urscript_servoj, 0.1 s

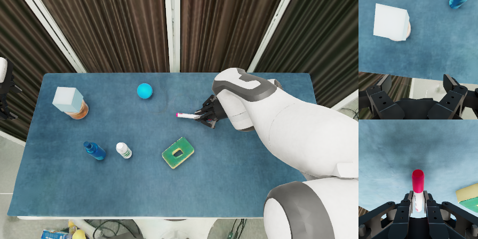R joints 5 33 8 -114 60 139 5, 577 -14 47, 0 65 -76, -100 -2 -2, 16. L joints 29 5 6 -121 -2 126 66, 458 564 225, 0 -2 -100, -96 -27 0, 85. Camera 216 -4 877, 37 7 -93, 15 -99 -2
servoj([0.0919, 0.5818, 0.1448, -1.9864, 1.0471, 2.4229, 0.0911]) # right
rq_move(208) # right
servoj([0.4991, 0.0935, 0.1127, -2.1111, -0.0398, 2.1944, 1.1485]) # left
rq_move(0) # left

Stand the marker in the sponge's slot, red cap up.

servoj([0.1002, 0.4277, 0.1189, -2.0331, 0.9667, 2.3306, 0.2265]) # right
rq_move(254) # right
